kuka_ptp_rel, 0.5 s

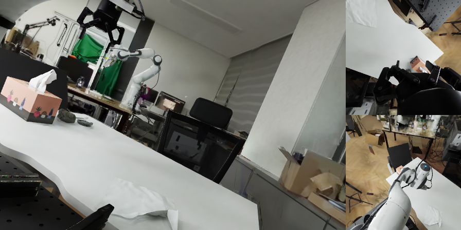R joints 23 -27 -2 -143 7 122 -22, 391 175 367, 6 12 -99, -65 76 5, 88. Camera -145 -465 281, 90 43 -3, 41 -82 39

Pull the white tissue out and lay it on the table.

PTP_REL {A1 4.89, A2 19.29, A3 7.39, A4 17.18, A5 -3.85, A6 -0.41, A7 2.80}
